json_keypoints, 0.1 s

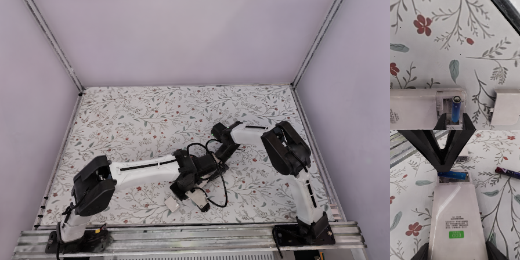R 235 -58 20, -53 64 -56, 77 64 1, 54. L 156 14 46, -3 -3 -100, -66 75 0, 15. Camera -116 -2 889, 55 -2 -83, -3 -100 1
{"right": {"points": [298.4, -134.7, 86.8, 206.5, -82.1, 19.2, 263.4, -34.3, 19.8]}, "left": {"points": [159.0, 17.4, 166.1, 144.2, 27.4, 46.1, 167.1, 1.1, 46.2]}}

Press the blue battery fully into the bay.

{"right": {"points": [298.3, -134.7, 86.8, 222.0, -69.1, 19.4, 247.7, -47.4, 19.7]}, "left": {"points": [132.8, 1.3, 163.8, 142.5, 26.2, 45.5, 165.2, 0.2, 46.9]}}
